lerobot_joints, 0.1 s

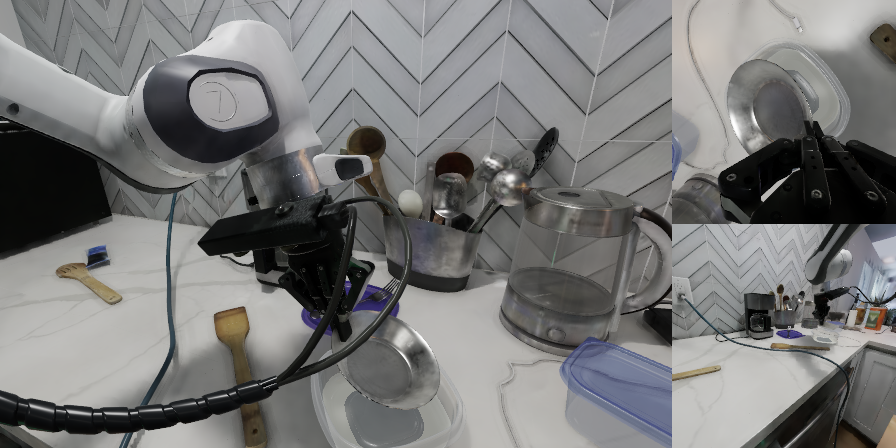R joints -5 1 -15 -120 -19 127 -13, 528 -247 117, 2 -30 -95, -7 95 -30, 3. Camera 247 -427 382, 78 51 -36, 53 -84 -3
{"j1.pos": -5.2, "j2.pos": 0.8, "j3.pos": -14.6, "j4.pos": -119.6, "j5.pos": -19.3, "j6.pos": 126.7, "j7.pos": -13.2, "grip.pos": 3}

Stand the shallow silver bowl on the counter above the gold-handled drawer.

{"j1.pos": -4.5, "j2.pos": 0.9, "j3.pos": -14.9, "j4.pos": -118.5, "j5.pos": -20.0, "j6.pos": 125.6, "j7.pos": -12.2, "grip.pos": 0}
